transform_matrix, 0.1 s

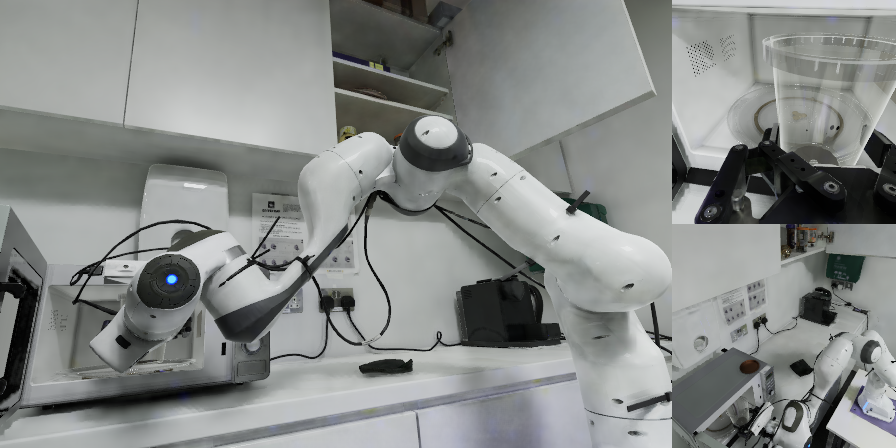R 449 665 114, 97 15 -21, 16 -99 1, 82. Camera -351 599 124, 88 -39 27, -39 -92 -5
matrix: 0.203 0.156 0.967 0.449 0.040 -0.988 0.151 0.665 0.978 0.008 -0.207 0.114; gripper: 0.082

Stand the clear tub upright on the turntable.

matrix: 0.201 0.191 0.961 0.484 0.047 -0.982 0.185 0.681 0.978 0.008 -0.207 0.111; gripper: 0.041
